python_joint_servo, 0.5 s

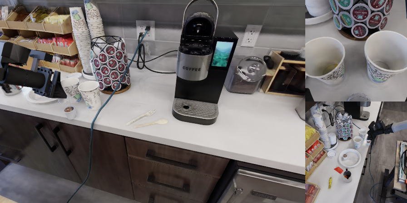R joints -8 96 59 -1 1 1, 442 -63 114, 79 -12 -60, -15 -99 0, 38. Camera 70 -580 453, 77 24 -59, 30 -95 0
arm.servo_j([-0.138, 1.670, 1.034, -0.013, 0.013, 0.010])
arm.gripper.move(0.038)

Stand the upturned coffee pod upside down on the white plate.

arm.servo_j([0.080, 1.657, 0.963, 0.048, 0.112, 0.091])
arm.gripper.move(0.033)
